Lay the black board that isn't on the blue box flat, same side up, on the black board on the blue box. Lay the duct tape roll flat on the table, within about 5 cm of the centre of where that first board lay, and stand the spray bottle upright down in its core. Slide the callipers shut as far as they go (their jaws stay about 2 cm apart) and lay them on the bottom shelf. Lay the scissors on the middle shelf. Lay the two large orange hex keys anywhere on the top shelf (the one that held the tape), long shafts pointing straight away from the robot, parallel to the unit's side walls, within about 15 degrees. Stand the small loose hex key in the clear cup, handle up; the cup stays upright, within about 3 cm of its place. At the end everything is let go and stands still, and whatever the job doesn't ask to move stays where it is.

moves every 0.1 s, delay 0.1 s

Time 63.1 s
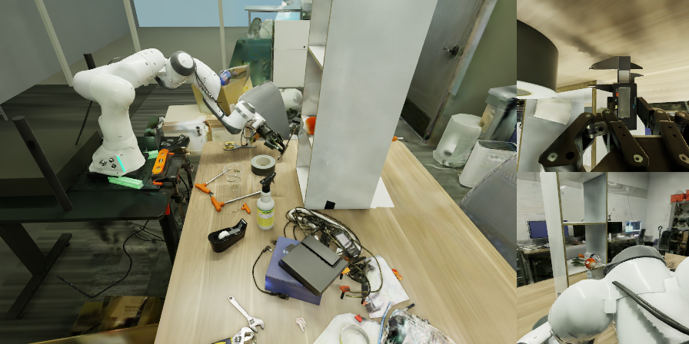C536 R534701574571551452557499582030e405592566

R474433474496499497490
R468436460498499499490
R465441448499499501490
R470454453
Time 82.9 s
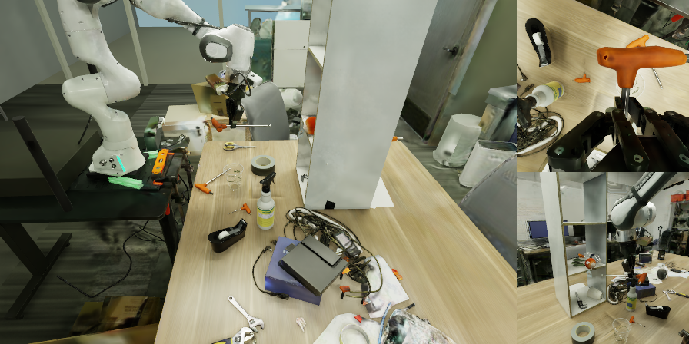C536 R475623497486598490459503591011e374511506

R521429526504499498490
R524420528505500498490
R521435525505499498490e499499497
R523433526506500497490
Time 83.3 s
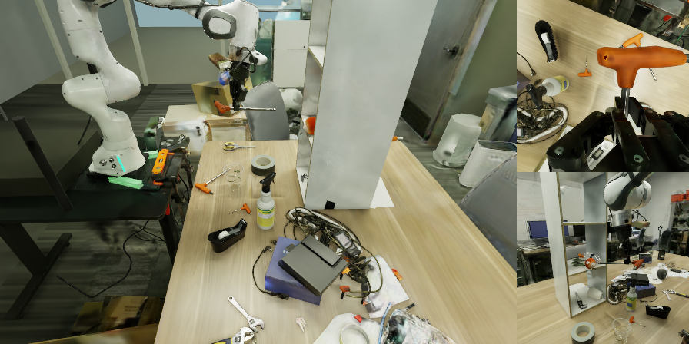C536 R479608500486598489460505592011e372511509

R525431528506502496490
R531424529507503494490
R527439525507502495490
R529437525508503494490
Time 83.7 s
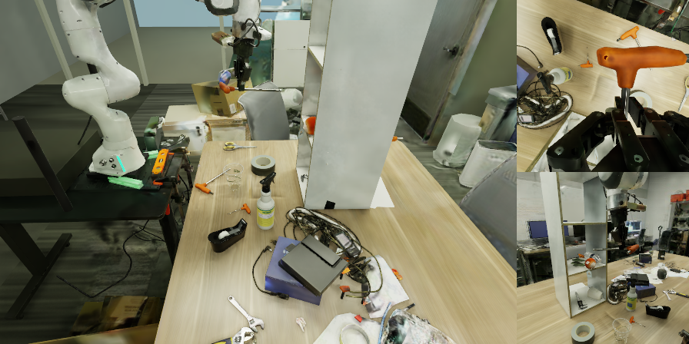C536 R485589506491599489463507593011e371511510

R535438526510504491490
R544432529511505488490
R553433532513506483490
R558437533514506479490
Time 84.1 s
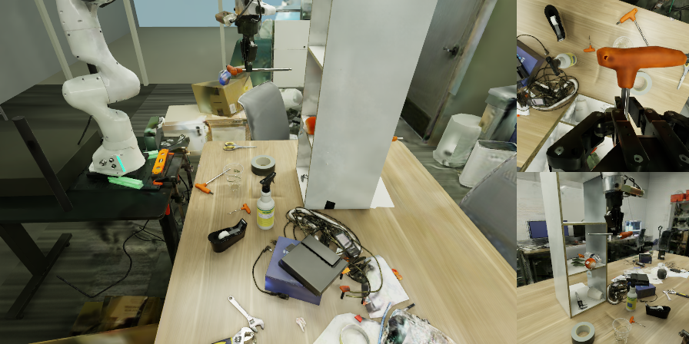C536 R492575509500600491469509595011e372511509

R560449530514506478490
R559458528513506478490
R549468524512504482490
R549474523511504481490
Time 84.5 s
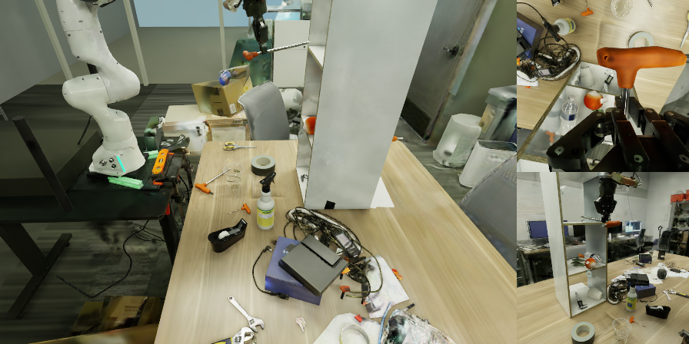C536 R506563515521598496478508597011e373511508

R552476522511505480490
R544480519510504483490
R546486517509505482490
R550490515508506480490
